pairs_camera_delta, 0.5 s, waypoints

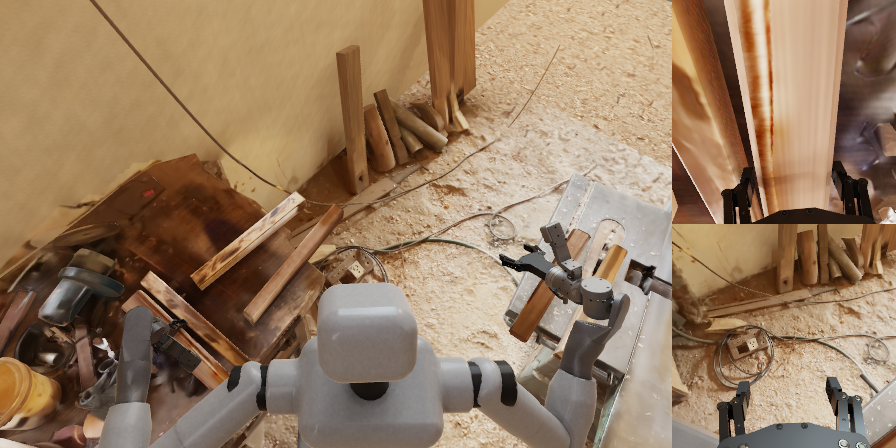R 493 78 1103, -29 -34 89, 92 -34 17, 72. L -469 326 1151, -11 37 92, -61 70 -36, 72. Camera 1194, -2 -53 -85

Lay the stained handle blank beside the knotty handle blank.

L: position x=+16 y=-44 z=-30 rotation rx=+6.1 ry=+3.1 rz=-13.4 grip=+1
